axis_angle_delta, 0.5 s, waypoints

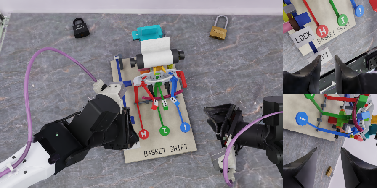R 260 -166 172, 31 81 -50, 42 35 83, 40. L 214 40 155, 43 -50 -75, -20 -86 46, 22. Camera 5 6 868, 42 1 -91, 0 -100 -1

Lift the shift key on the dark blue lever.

right position: 0.0 0.0 0.0; rotation: 0.11 -0.99 0.00 0.1
left position: -0.7 4.1 4.4; rotation: 0.74 0.65 -0.19 1.5; gripper: 4.0
